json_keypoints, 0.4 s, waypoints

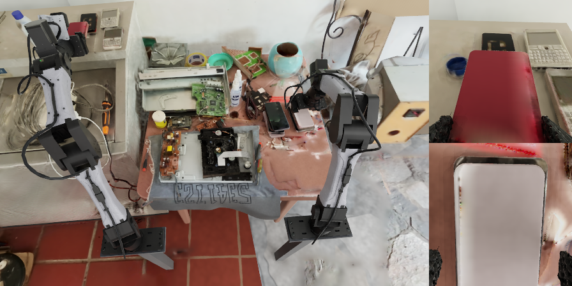R 464 -362 55, 27 1 -96, 6 -100 0, 86. L 607 470 351, 95 4 -31, 5 -100 1, 64. Camera -189 33 895, 53 -2 -85, -7 -100 -2
{"right": {"points": [431.7, -364.1, 170.8, 460.7, -309.5, 55.1, 467.4, -415.0, 55.4]}, "left": {"points": [492.4, 465.5, 387.7, 608.5, 428.2, 351.5, 604.6, 512.5, 350.3]}}

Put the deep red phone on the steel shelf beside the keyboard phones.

{"right": {"points": [430.0, -363.9, 158.7, 455.9, -308.9, 42.5, 462.5, -414.5, 42.2]}, "left": {"points": [522.2, 459.4, 345.8, 635.3, 424.7, 304.5, 634.2, 496.6, 303.7]}}
